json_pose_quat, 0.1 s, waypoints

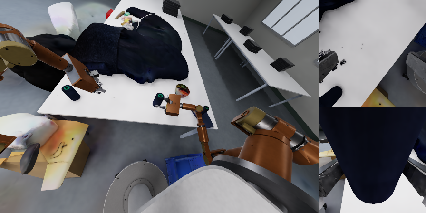R 585 -288 179, 57 77 -29, 80 -60 1, 59. L 741 34 255, 12 -48 -87, -97 -25 0, 84. Base. Head -29 64. Camera 331 -22 703, 35 -42 -84, -40 -88 27
{"right": {"position": [0.585, -0.288, 0.179], "rotation": [0.266, -0.717, -0.363, -0.533], "gripper": 0.059}, "left": {"position": [0.741, 0.034, 0.255], "rotation": [0.159, 0.763, -0.593, 0.203], "gripper": 0.084}, "base": [0.000, 0.000, 0.000], "head": [-0.505, 1.116]}

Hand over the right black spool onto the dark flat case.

{"right": {"position": [0.545, -0.361, 0.174], "rotation": [0.238, -0.733, -0.326, -0.547], "gripper": 0.049}, "left": {"position": [0.780, 0.104, 0.239], "rotation": [0.161, 0.766, -0.590, 0.200]}, "base": [0.000, 0.000, -0.001], "head": [-0.496, 1.111]}
